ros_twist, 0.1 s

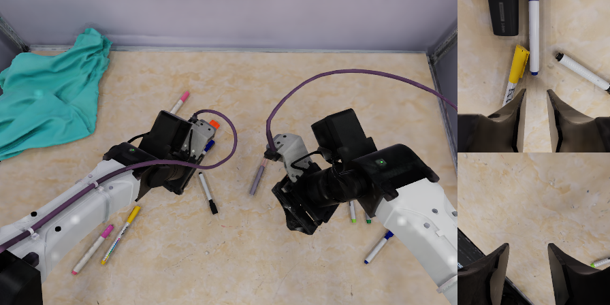R 277 -143 128, 3 45 -89, 73 -62 -29, 48. L 376 99 25, 32 -23 -92, -58 -82 0, 22. Camera 163 -17 747, 36 1 -93, 1 -100 -1

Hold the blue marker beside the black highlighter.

right_twist: {linear: {x: 0.000, y: 0.000, z: 0.000}, angular: {x: 0.00, y: 0.00, z: 0.00}}
right_gripper: {position: 0.048}
left_twist: {linear: {x: 0.001, y: -0.001, z: -0.024}, angular: {x: 0.00, y: 0.00, z: 0.00}}
left_gripper: {position: 0.021}
